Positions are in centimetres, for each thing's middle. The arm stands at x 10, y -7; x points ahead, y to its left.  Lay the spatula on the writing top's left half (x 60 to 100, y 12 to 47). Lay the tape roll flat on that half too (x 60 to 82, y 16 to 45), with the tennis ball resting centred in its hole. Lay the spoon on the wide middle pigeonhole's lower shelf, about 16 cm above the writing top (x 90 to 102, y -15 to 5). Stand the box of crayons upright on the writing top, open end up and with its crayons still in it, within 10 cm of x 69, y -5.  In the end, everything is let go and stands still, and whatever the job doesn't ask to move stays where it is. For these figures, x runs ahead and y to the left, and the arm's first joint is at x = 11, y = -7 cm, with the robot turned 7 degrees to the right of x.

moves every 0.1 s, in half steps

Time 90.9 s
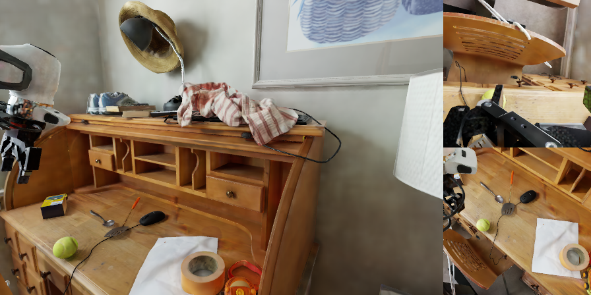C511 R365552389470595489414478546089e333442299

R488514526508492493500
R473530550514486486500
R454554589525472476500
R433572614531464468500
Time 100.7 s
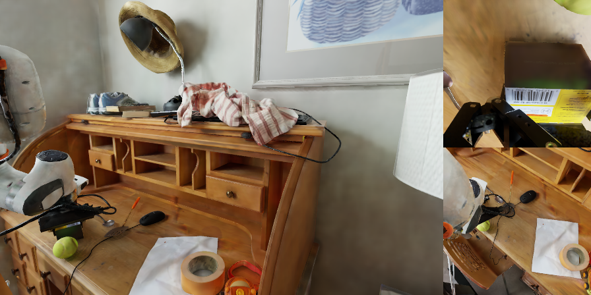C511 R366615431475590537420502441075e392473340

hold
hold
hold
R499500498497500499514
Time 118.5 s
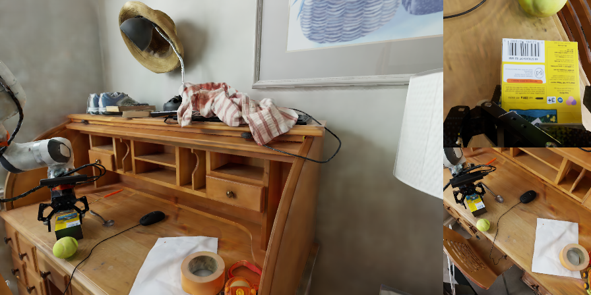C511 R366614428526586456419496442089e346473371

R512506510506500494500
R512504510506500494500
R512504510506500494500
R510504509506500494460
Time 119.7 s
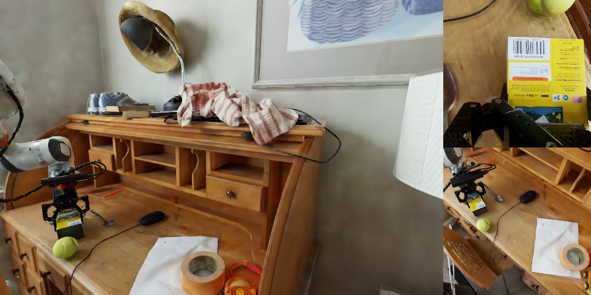C511 R368614430529587459419500442075e346473370

R509440490
R503452486
R502464482
R500470483494498502490
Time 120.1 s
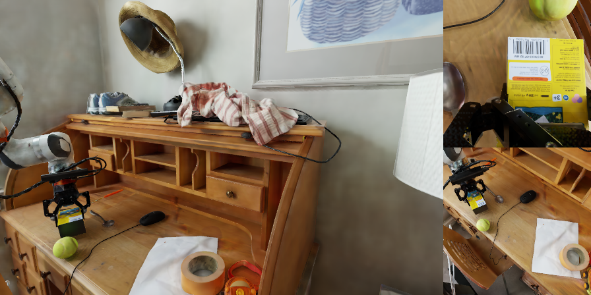C511 R369610431530587461418502442075e346471368

R500470483494498502490
R501472485
R500476489
R498486494
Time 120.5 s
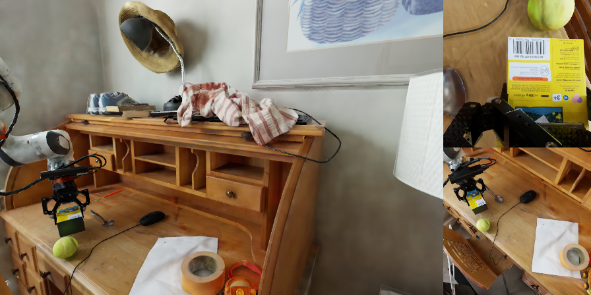C511 R369607429530586460419501441075e346469367

R495496498
R493504498
R494506500
R494506502
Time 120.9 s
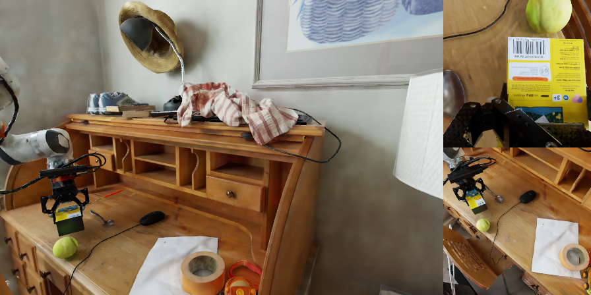C511 R369606429530586459419500441075e346468366

R497506503
R498504505
R499504504
R499504504
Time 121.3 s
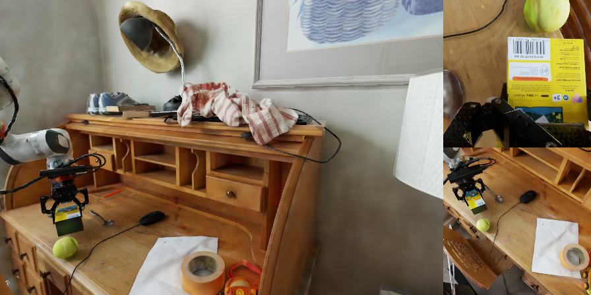C511 R369606428529586459419500441075e346468366

R499504504
R501504504
R515504505507510491490
R527504505513520483490
R551502505526538467490
R570502505537548455490
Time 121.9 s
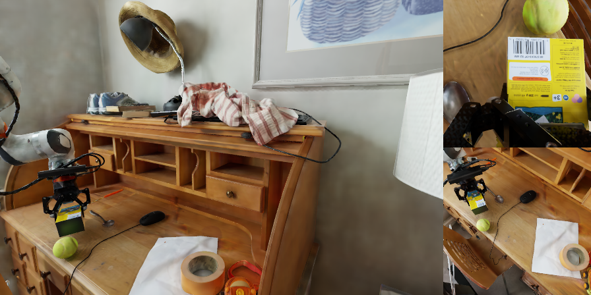C511 R372606429531586460413509452075e346468366

R580500505545554448490
R581498501550556444490
R576492498552558445490
R571488496555558446490
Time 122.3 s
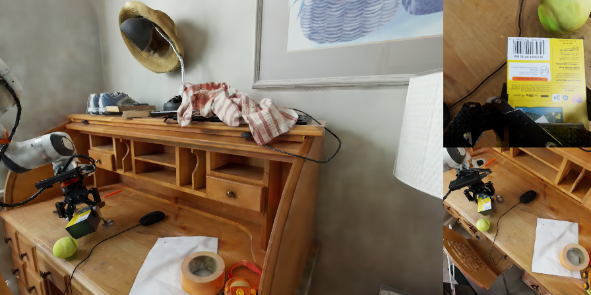C511 R385607429542584467409539484075e344468366

R564484494558558447490
R557480494559556447490
R553480494560556449490
R547480494561554450490
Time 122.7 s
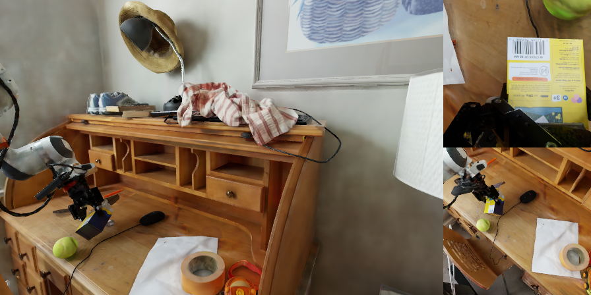C511 R395606429555579474424561524075e341468366

R542480493563554452490
R540482494566552453490
R538484495567550455490
R537488495567550455490
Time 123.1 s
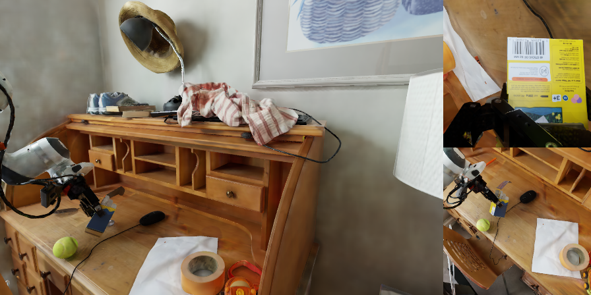C511 R401603428566572479452563561075e336467366

R537490495569548456490
R535492498571546455490
R535494498571542455490
R535496498573540455490
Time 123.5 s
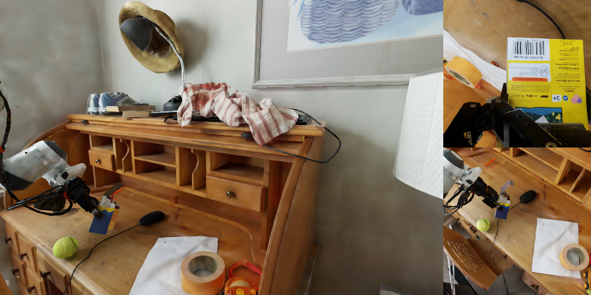C511 R406601427576562482485545588075e331469367

R535498498574538456490
R537500497576536458490
R538518495566528464490
R538534495555520470490
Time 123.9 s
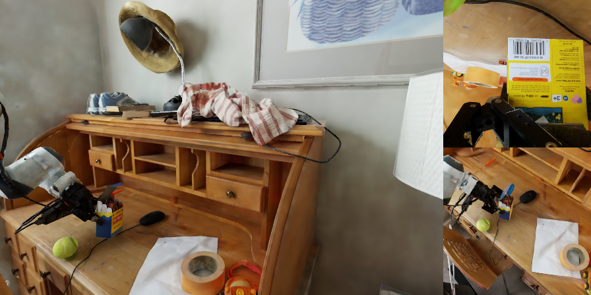C511 R411602425584551485510513599075e325474370

R529544498536510481490
R520546503521502488490
R513530512510496492490
R511514517507492495490
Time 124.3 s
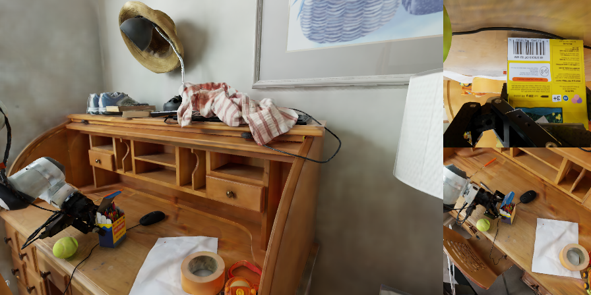C511 R414607423587548485516502599075e323479374

R507504519505492496490
R504500518506492498490
R504500516504492499490
R505500513504492499490
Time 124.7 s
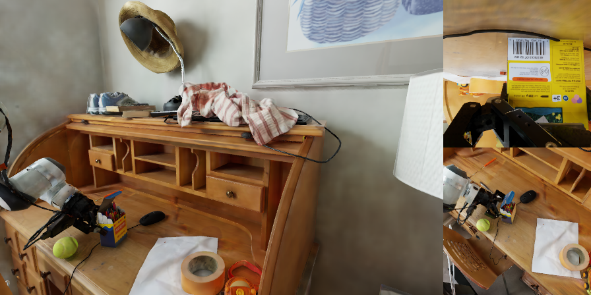C511 R414608424587547486515501599075e322480374

R505500509502494499490
R504500505
hold
hold
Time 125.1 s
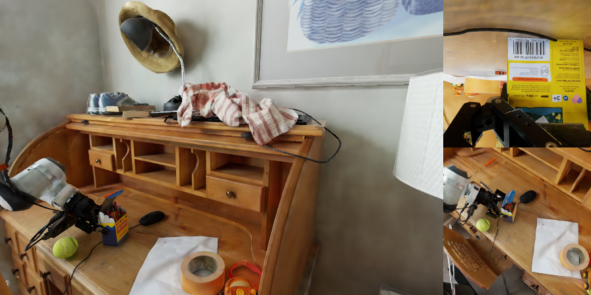C511 R415608425588547489513500599075e322481375

hold
hold
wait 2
R499500498500500500514
R499500498500500500514
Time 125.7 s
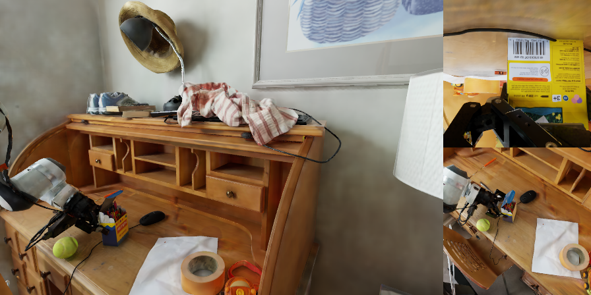C511 R415608425588547489513500599078e322481375

R499500498500500500514
R499500496500500500508
R478494499
R460486502e476486485
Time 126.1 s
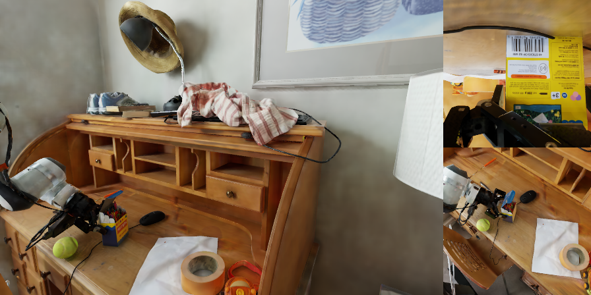C511 R414607426588546490512500599089e321481374

R434470505e466472472
R411454502
R426468531517512511500
R450484563531520521500
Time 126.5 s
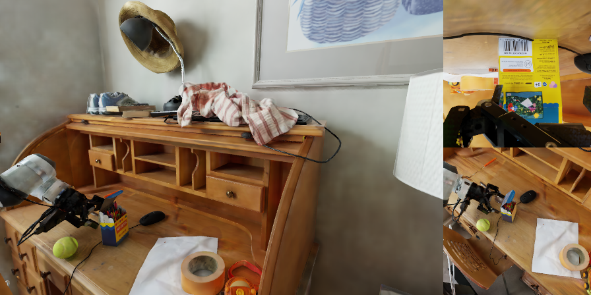C511 R404604431588547493511495599089e317479372

R492512596545530531500
R524538625554536538500
R503546633546542545460e576544545
R474546633534546547460e574552546
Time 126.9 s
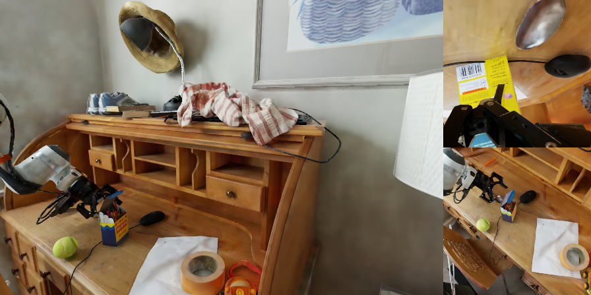C511 R404604444579561493527476593086e322479373

R414530614509544548460
R365514598489540546471
R345500571476534540480
R342494557471530538490
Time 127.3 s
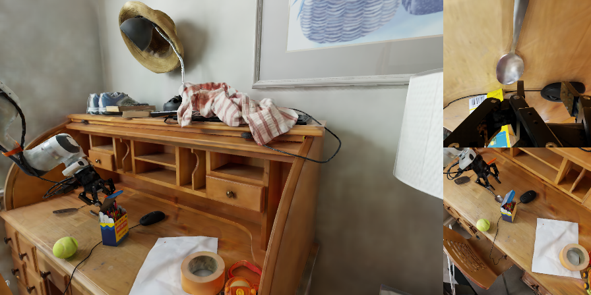C511 R388604460560577479552482583046e329484378

R374498541474522533500
R405506530476518528500
R447516519482512521500
R474522510486508516500
